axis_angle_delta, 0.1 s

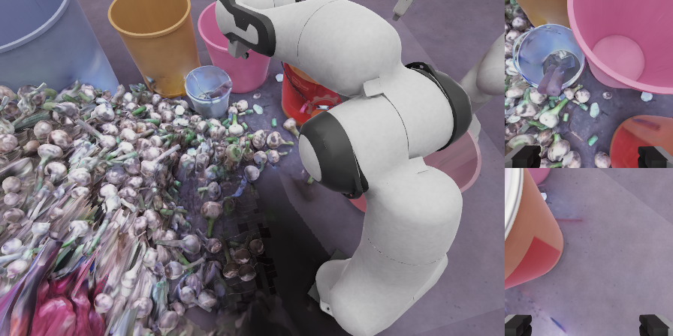R 337 -376 358, 11 -2 -99, 4 -100 3, 78. L 612 39 335, 15 -4 -99, -10 -99 3, 70. Camera 189 563 900, 28 -33 -90, -77 -63 -1

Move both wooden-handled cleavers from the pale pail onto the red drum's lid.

left position: 2.7 5.1 -4.7; rotation: 0.11 -0.83 0.54 9.8; gripper: 7.8
